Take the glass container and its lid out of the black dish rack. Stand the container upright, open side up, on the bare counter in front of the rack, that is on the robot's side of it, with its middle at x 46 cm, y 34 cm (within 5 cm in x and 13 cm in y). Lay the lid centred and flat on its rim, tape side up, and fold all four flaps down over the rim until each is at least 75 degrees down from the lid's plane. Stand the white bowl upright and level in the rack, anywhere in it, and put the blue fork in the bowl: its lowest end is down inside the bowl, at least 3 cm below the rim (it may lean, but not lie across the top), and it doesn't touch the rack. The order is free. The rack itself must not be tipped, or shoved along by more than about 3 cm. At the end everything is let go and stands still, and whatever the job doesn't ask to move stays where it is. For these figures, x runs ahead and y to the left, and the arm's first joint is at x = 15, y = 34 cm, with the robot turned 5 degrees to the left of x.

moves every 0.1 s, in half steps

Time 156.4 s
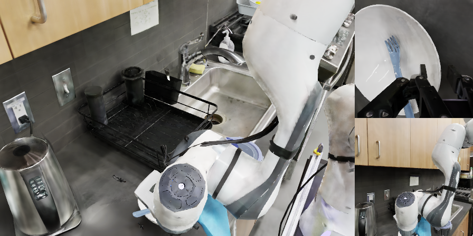C537 R496668362497591542508542410035e569519362

hold
hold
hold
hold
R502498500500500500464
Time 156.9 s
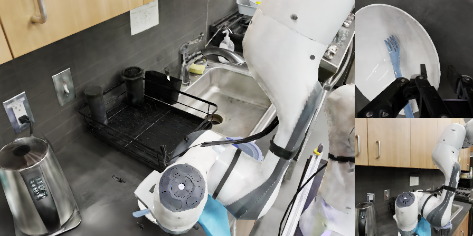C537 R495668361496591542508542410034e569519362

R502498500500500500464
R502498500500500500466
R502498500500500500477
R502498500500500500486
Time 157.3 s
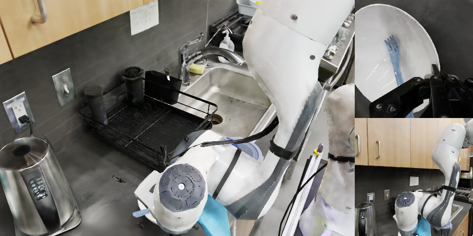C537 R495668361496591542508542410004e569519362

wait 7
R508488501
R516476503
R529456505
R541436508
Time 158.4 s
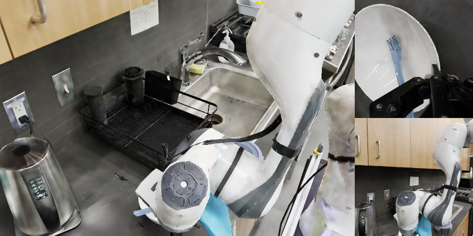C537 R497666362496591542508542409004e572518363

R551400520
R555368531
R539342550502500500496
R524328566
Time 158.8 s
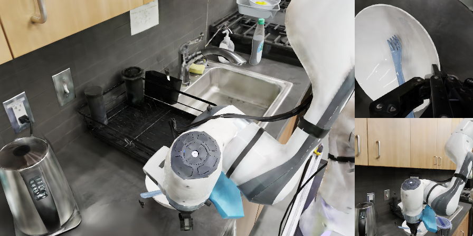C537 R501651366497590543507543410004e589515365

R507344593502500502496
R499364614
R491410637500502500496
R483446656
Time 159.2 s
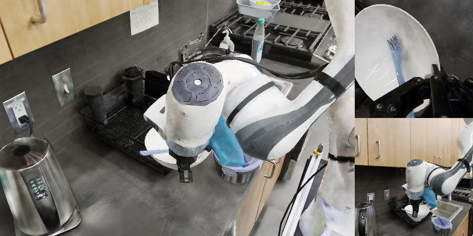C537 R500633382496591542505543410004e606515370

R475472668505502497496
R465484675506500499496
R453490674506498499496
R447494675506498501496
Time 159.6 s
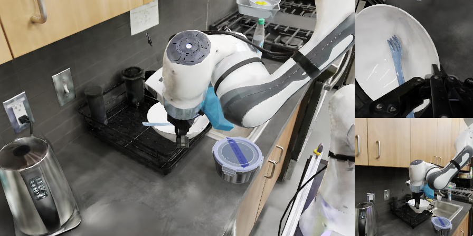C537 R499631406498590543504543410004e605515372

R445508665506498499496
R445524655508498499496
R450546629508498499496
R454564607506496499496
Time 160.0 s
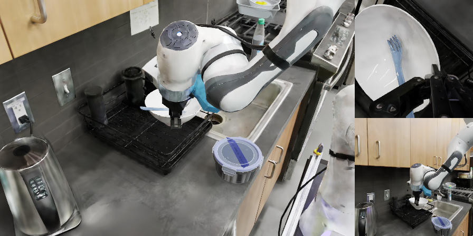C537 R496635426498590544502544410004e595515374

R458580586507496497496
R461588576505496497496
R464582564
R467572557
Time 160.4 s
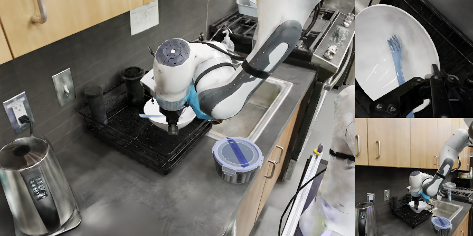C537 R494647434499590544505544410004e582516376

R469556545506500503496
R473542536506500503496
R476532530506500503496
R477526526
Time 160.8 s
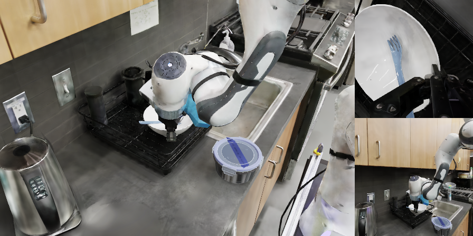C537 R493655436499590544505544411004e573518378

R479516525
R480508523
R481502523
R484502521
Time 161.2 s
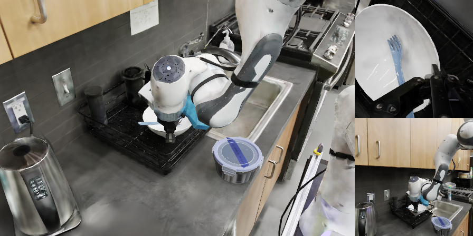C537 R492656436499589545505545411003e571519378

R484502519
R487502518
R492502513
R495502505
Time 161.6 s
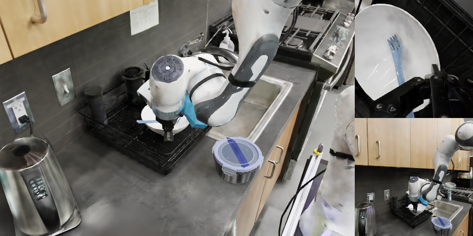C537 R490656439498589546504546411004e570519379

hold
hold
hold
hold
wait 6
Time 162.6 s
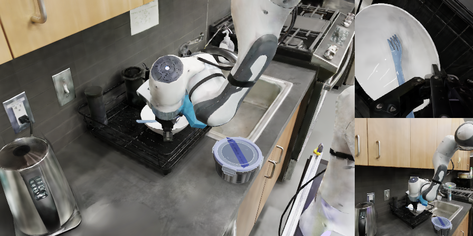C537 R490656439498589546504546412003e569519379

R503500496500500500522
R503500496500500500522
R503500496500500500521
R504500499500500500512
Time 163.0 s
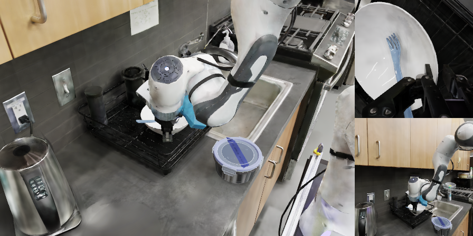C537 R489656439498589546504546412024e569519379

R506500501
R506500501
R506500501
R506500501
R506500501
R504500503
hold
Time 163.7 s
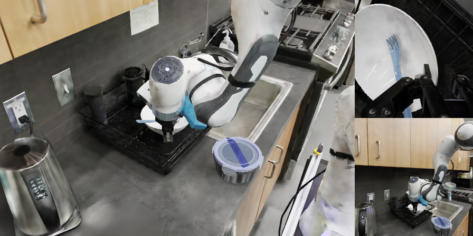C537 R490657439498589546504546412026e569519379

hold
R499482492
R501468482
R503444472498498500500
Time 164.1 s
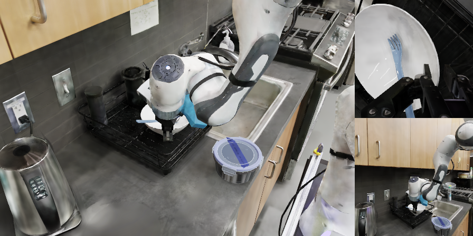C537 R490655439497588547504547412026e571519378

R509424461496498497500
R531410463485488493515
R551402469473480491515
R573396479461470489529
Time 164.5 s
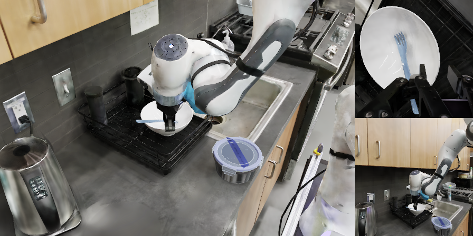C537 R492643436497591541509541409039e584516377

R588392486454466487520
R592390485449460489532
R588392478447458490526
R574402473450460493529
